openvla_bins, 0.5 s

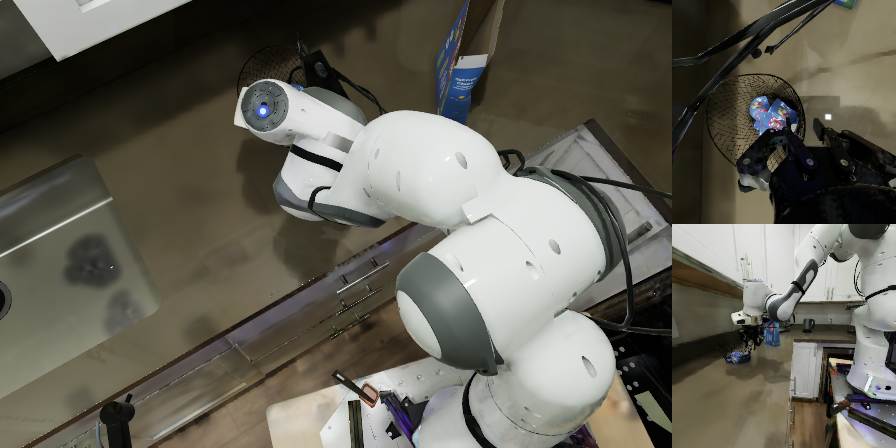R -53 -182 1117, 13 -7 99, 51 86 0, 45. Camera 1068, 0 -35 -94

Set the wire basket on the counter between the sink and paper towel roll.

127 128 126 128 128 128 130
